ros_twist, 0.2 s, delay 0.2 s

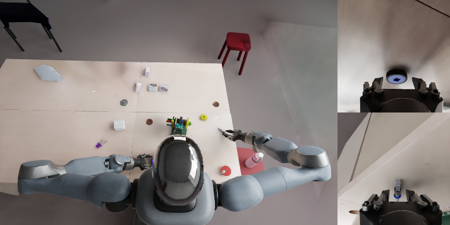R 476 -369 17, 51 51 -69, -70 72 1, 35. L 263 118 17, 29 -64 -71, 91 40 1, 64. Camera -116 27 1247, 52 0 -85, 2 -100 1

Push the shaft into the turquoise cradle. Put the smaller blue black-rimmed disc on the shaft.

right_twist: {linear: {x: 0.003, y: 0.002, z: 0.002}, angular: {x: 0.04, y: 0.01, z: -0.02}}
right_gripper: {position: 0.000}
left_twist: {linear: {x: 0.000, y: 0.001, z: -0.001}, angular: {x: -0.01, y: 0.02, z: 0.04}}
left_gripper: {position: 0.025}
